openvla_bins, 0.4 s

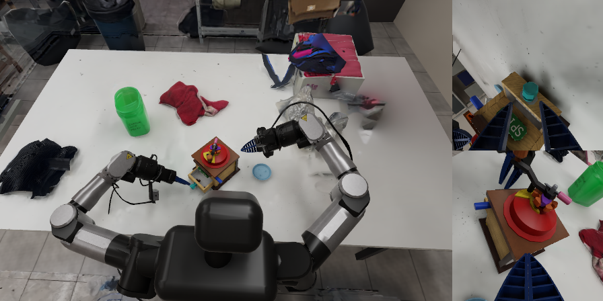R 76 -4 1051, -82 30 48, -27 -95 13, 0. L -175 139 1094, 77 37 51, -56 2 83, 34. Camera 1051, 0 -55 -83

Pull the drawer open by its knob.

128 128 128 128 128 128 0 124 123 127 93 94 102 255
